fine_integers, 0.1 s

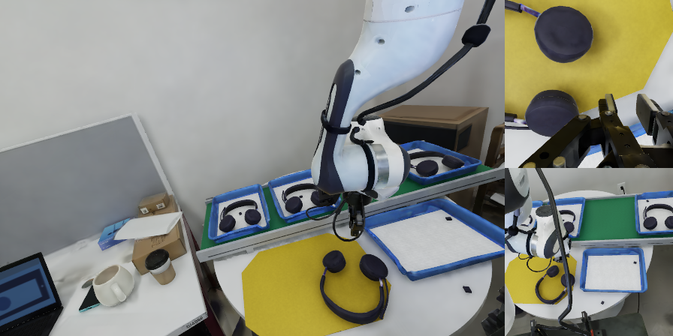R 505 -18 102, 11 6 -99, 84 -53 6, 27. Camera 58 315 599, 90 -17 -40, -28 -93 -24
50510,-1846,10189,-27436,-15140,-1939,2743

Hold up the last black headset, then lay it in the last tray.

46004,4289,10569,-28250,-13906,-1494,2673
